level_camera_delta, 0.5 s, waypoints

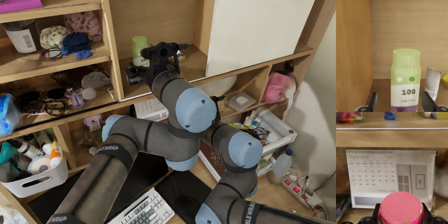R 45 531 593, -46 34 82, 87 1 49, 56. L -75 342 599, -43 17 89, 90 0 43, 63. Camera 1109, 0 66 75, 100 0 0

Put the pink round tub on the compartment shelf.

R507361506500506500460 L399530343493505496524
